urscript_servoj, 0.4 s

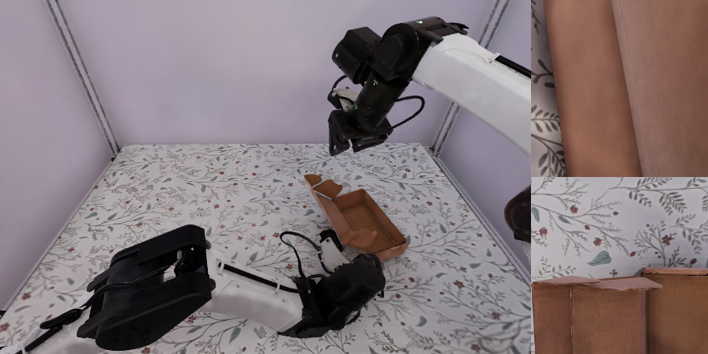R joints 34 123 136 -82 4 16, 398 -143 245, 35 14 -93, 30 -95 -4, 52. L joints -75 148 99 24 -33 -80, 259 -201 38, 72 -59 -35, -2 -52 85, 39. Camera -91 8 578, 77 2 -64, 2 -100 -2
servoj([0.5890, 2.1448, 2.3753, -1.4310, 0.0645, 0.2802]) # right
rq_move(115) # right
servoj([-1.3008, 2.5807, 1.7302, 0.4127, -0.5736, -1.3949]) # left
rq_move(149) # left

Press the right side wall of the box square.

servoj([0.5898, 2.1498, 2.3864, -1.4371, 0.0652, 0.2828]) # right
rq_move(116) # right
servoj([-1.3039, 2.5406, 1.7119, 0.4541, -0.5993, -1.3778]) # left
rq_move(151) # left
